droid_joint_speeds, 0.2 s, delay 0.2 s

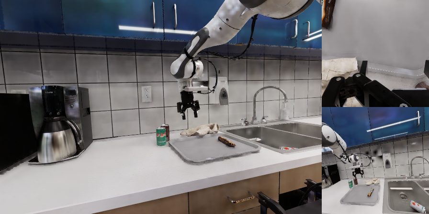R joints 3 30 7 -92 -6 113 -4, 641 85 149, -14 -7 -99, -23 97 -3, 85. Camera -58 426 282, 97 -23 -7, -23 -97 -4

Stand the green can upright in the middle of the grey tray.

[0.17, 0.11, 0.04, 0.18, 0.02, 0.01, 0.31, 0.03]
